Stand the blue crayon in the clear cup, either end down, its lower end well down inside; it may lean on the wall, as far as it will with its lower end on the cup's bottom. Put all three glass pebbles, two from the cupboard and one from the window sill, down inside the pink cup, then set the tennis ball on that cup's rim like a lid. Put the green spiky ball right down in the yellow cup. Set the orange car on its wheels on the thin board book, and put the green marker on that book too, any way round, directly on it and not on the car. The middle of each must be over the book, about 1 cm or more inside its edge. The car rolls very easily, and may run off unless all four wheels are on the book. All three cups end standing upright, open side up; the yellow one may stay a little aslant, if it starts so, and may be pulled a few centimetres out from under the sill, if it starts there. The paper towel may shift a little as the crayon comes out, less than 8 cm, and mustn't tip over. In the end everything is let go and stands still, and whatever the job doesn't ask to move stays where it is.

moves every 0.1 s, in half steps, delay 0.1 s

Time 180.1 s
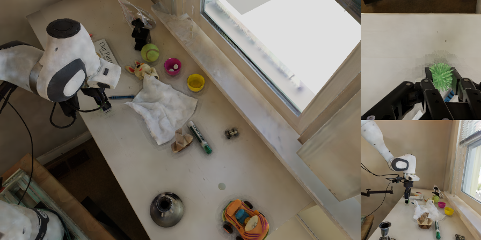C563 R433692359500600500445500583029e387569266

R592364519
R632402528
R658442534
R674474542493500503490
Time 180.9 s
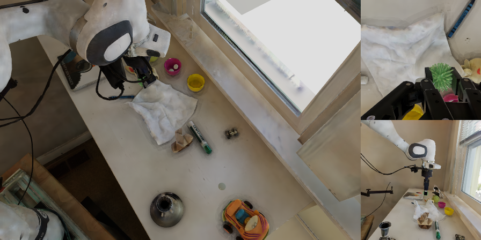C563 R471671368501600503445498583029e396570278

R682498561492500504490
R663526554492500504490
R643554548493500503490
R595568536492498501490
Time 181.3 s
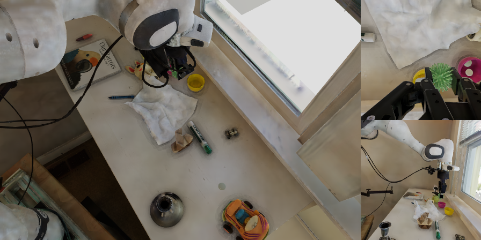C563 R495672375500600503445498584029e408577294

R554568524492498501490
R527540517
R515512513
R510492510
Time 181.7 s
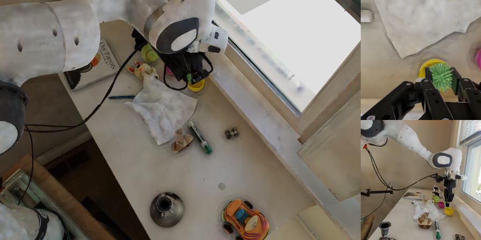C563 R503683377499600500445500583029e415584304

R507486507
R507488505
R503492502
hold
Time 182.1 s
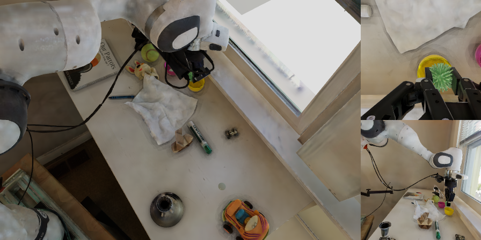C563 R505682378500600500445500583029e416584304

hold
R498502496
hold
hold
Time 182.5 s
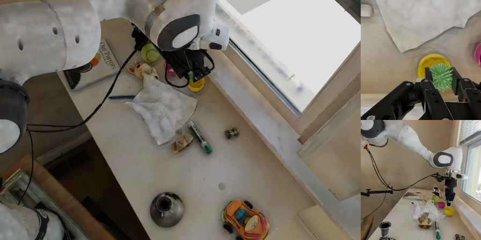C563 R505682378500600500445500583029e416584304

hold
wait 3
R508502503
R515506506
R519518508
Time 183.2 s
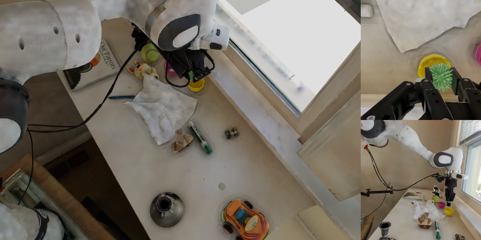C563 R505682378500600499445501583029e416585305

R519526508
R514532508
R511534505
R509524504
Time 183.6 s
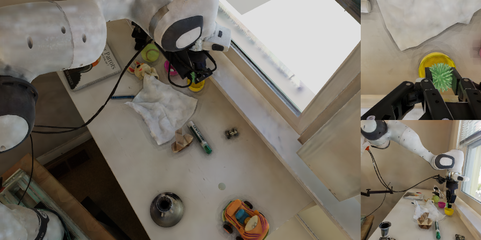C563 R506686379499600498445502583029e417587307

R509512504
R511504505506500499519
R511500505507500497519
R511500505507500497519
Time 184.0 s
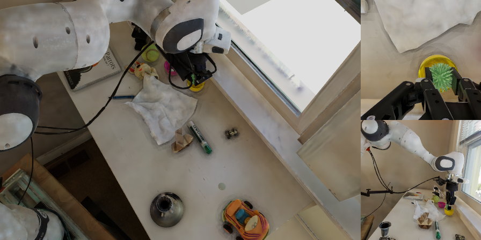C563 R506688379499600497445501584037e418588308

R509500504505500496511
R506482502
R502462501
R504432471502496501490
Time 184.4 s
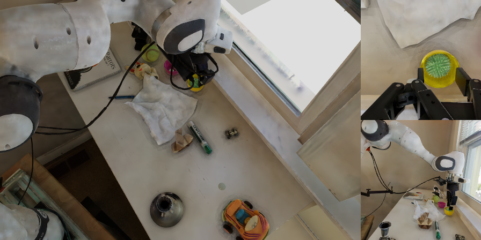C563 R508687380500600499445501584048e418587307

R505406437502490501490
R512424383500478503492
R515448344498470503500
R511486319496460502500
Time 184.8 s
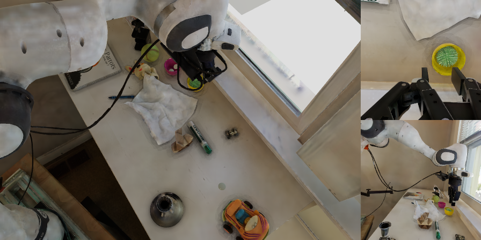C563 R512677373501600502440499580038e417585303

R504510314494454501500
R501520319496448499500
R500522328497446498500
R502520332498444499500
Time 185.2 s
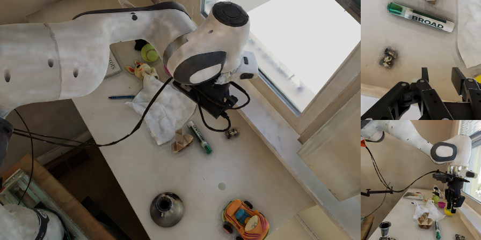C563 R519678343499600500422499562038e416579292

R502518335498444499500
R506518333500444497500
R506518333498446496500
R507522338498452496500
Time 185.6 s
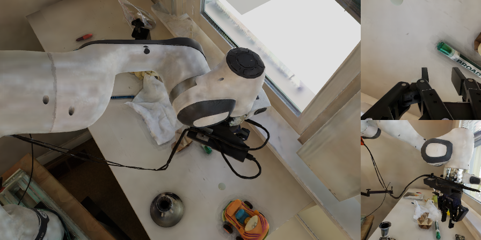C563 R522681321498600501409498542038e416577285

R505524344498458496500
R499530384498470496500
R494534422498480496500
R488524465498488499500
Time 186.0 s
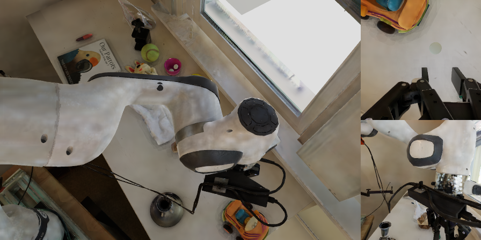C563 R526686299499600500403499524038e416576280

R485514490498494499500
R488504499
R492502501
R492502501
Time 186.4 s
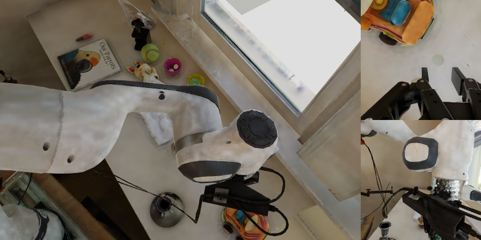C563 R526688296499600500402499521038e416576280

R492502501
R490502500
R491500499
R492496497
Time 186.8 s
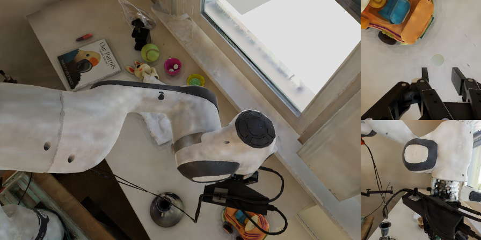C563 R525688296499600500402499521038e416576280

R495494497
R497494498
R498496499
hold
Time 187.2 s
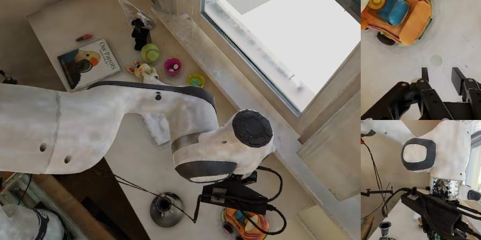C563 R525688296500600500402500520038e415576279

hold
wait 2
R500520497
R500540493
R499554492
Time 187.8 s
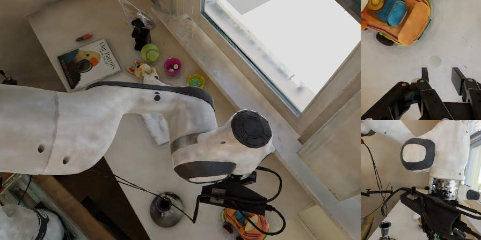C563 R524688295500600500402500520038e415576279

R503562490
R505548493
R508532496
R510516500
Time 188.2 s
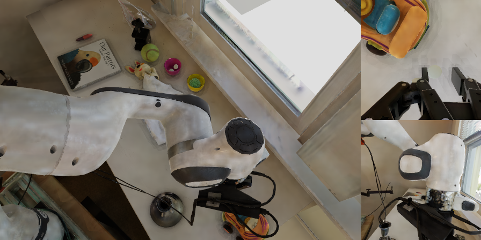C563 R523695294500600498402500520038e417576280

R510508500
R509506501
R509506501
R508508503
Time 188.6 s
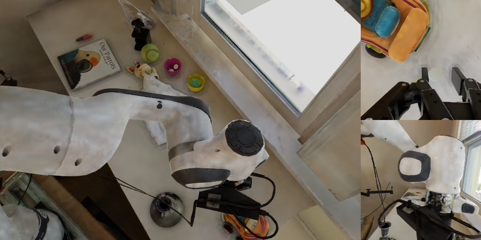C563 R523696294500600499402500521038e417577280

R508508503
R508508503
R506508502
R504506501
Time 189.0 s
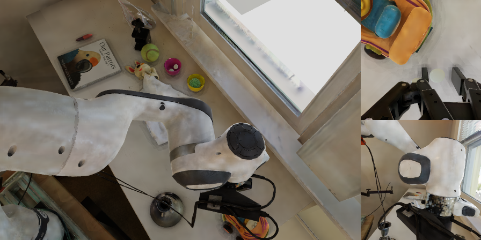C563 R523698294500600500402500521038e418577281

R504506501
R503506502500498500465
R502506501500498500465
R502506501500500500468
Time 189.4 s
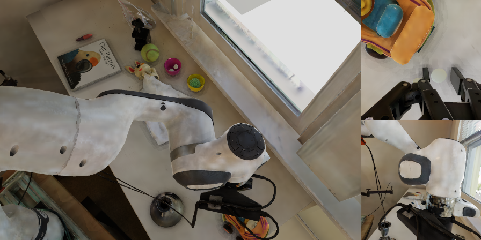C563 R524698294500600500402500520030e418577281

R497508500499500502478
R497508500499500502483
R497506500499500502483
R497488500499500502483
R497472500
R497428500
R497386500
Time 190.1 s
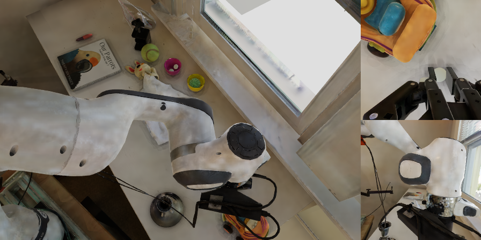C563 R525697294500600500402500520020e418577281

R486348520
R473326537
R453358580
R439400616
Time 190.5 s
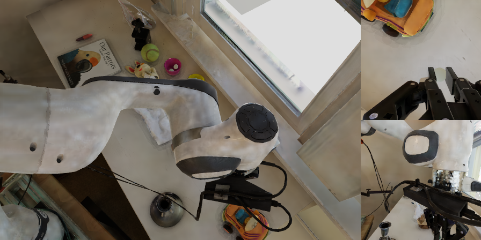C563 R525680299500600502402500518020e414575279

R430452639494504501490
R428486645492504501490
R431504642492506501490
R434508637492506501490
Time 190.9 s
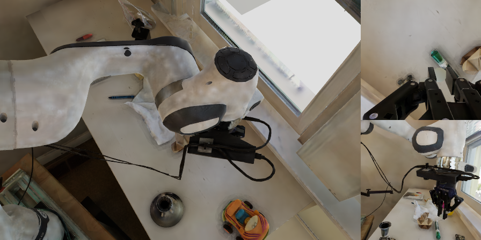C563 R515673326499600503401499517020e408573280

R438508635493506500490
R447508637492508497490
R452506643493508495490
R457506646493508495490
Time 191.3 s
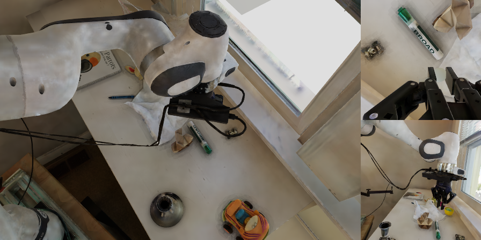C563 R504676349498600502402497517020e408575286

R459506650493506495490
R461506651493506495490
R463506653495506497490
R462506654495508497490
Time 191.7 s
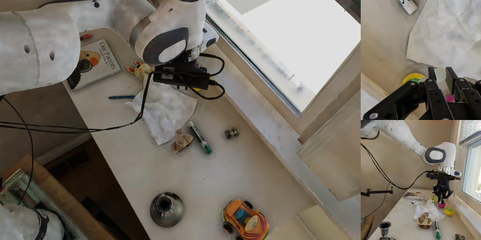C563 R495679373498600502401498517020e410578295

R464512644495508497490
R467516636494508498490
R480522594492508497490
R493526559492506497490
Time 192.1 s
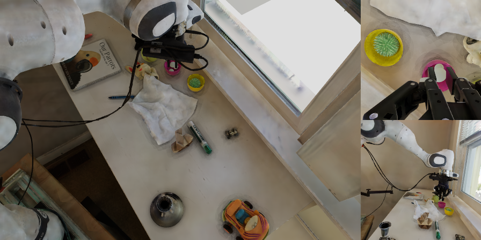C563 R488682393499600503402498517020e413583304

R504514522492506497490
R511498505495506497490
R511484498495508497490
R508478496496508495490
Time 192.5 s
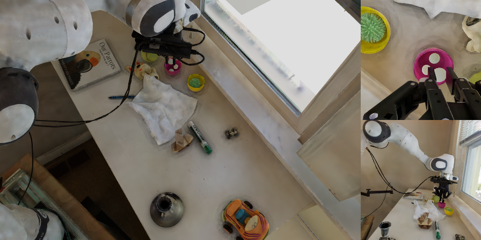C563 R487688398498600501402498517020e415587309

R506478495496506495490
R505480493495506497490
R504482491495504497490
R503486490495504497490
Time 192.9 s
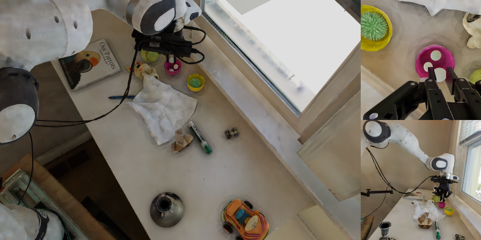C563 R488686399499600502402498519020e415587309

R501492491
R497496493
R496498495
R495498497
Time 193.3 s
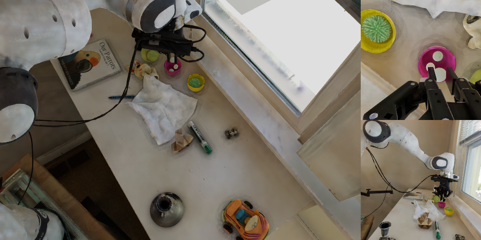C563 R488685398500600500402500521020e415587309

R497500498
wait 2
R498502496
R498502496
R497502498
hold
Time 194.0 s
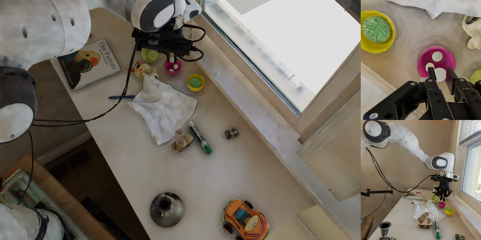C563 R488685398500600499402500521020e414587309

hold
hold
hold
hold
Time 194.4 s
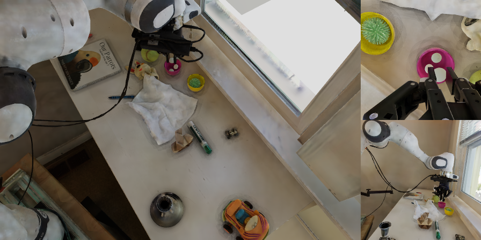C563 R488685397500600499402500521020e414587309

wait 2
R502506501
R502514501
R503520502
R505524503
R505526503
R505526506
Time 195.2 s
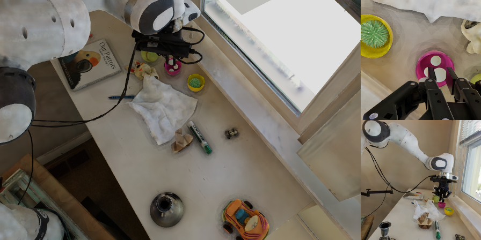C563 R487687397500600499402500521020e414586309

R507522507
R509516509
R507512510503498500514
R509510511503498500508
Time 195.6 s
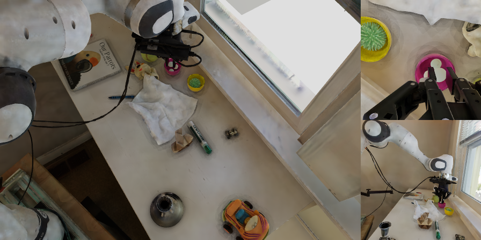C563 R487689396500600499402500521020e414587309

R509490509502498501508
R507470507
R495426514502496501500
R483390517503494502500
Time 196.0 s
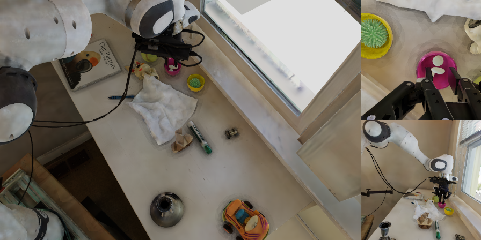C563 R488688397501600500402501521028e414586309

R447396536513480502540
R413416553523466502540
R390460562530458502540
R383496561533456502540
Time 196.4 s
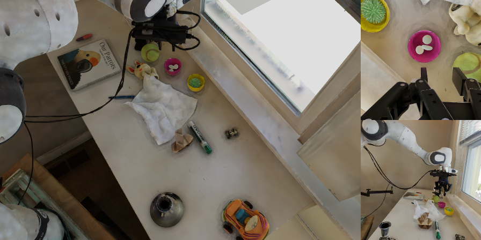C563 R483675405502600508401501512045e411584306

R408524540523468502538
R434536520516478502529
R463524503509488501520
R481508496505492503510
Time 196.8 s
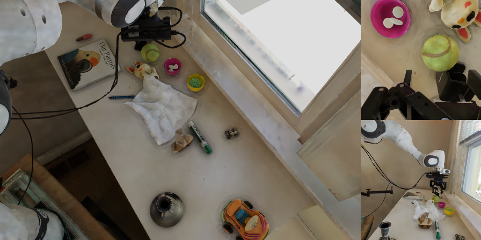C563 R470678413501598518400501497082e407581304

R489494495505494503500
R491488496505496503500
R491488496505496503500
R491488496505496503500
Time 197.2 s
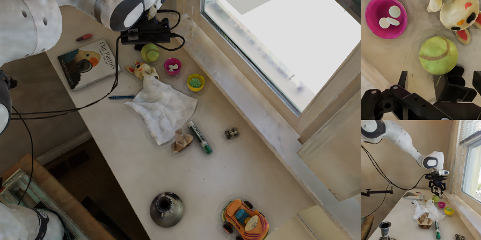C563 R469680413500598519400501496088e407581304

R493490495
R496494495
R498498496
hold
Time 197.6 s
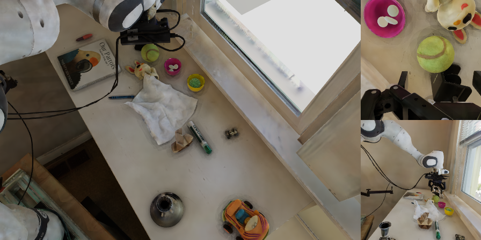C563 R468678412499598521400500494088e407580303

hold
R499502504
hold
hold
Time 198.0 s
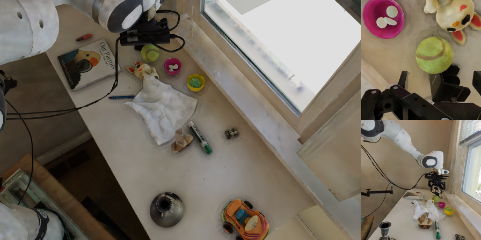C563 R468679412499598521400500494088e407580302

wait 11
R500516503
R502532501
R502562501
R501588498
R500586497
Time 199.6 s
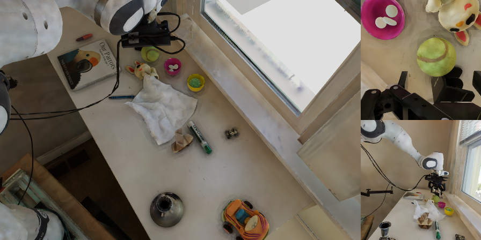C563 R468683413499598521400500494088e408581304

R497572493
R497542493
R496516492
R495502494
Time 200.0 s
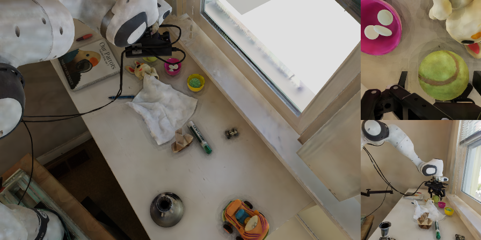C563 R469694413499598520400500495088e410584307

R493498493
R493498493500498500460
R494500491500498500460
R494500491500498500462
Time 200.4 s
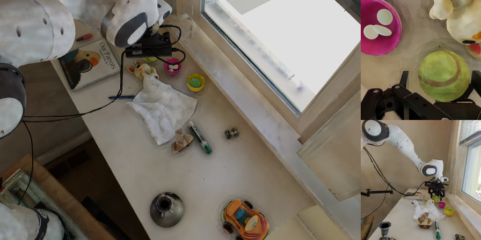C563 R469694413499598520400500495075e410584308

R494500491500500500472
R496498492500500500482
R496498492500500500485
R497480493500500500485
